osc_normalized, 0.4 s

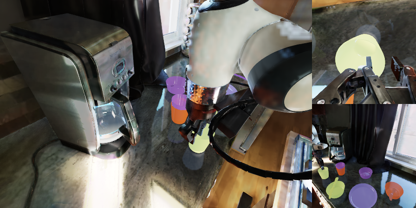R 386 211 84, -1 -12 -99, 9 99 -12, 37. Camera 286 526 446, 49 -61 -62, -76 -65 3

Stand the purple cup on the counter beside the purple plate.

[0.234, -0.129, 0.250, 0.000, 0.000, 0.000, 0.18]
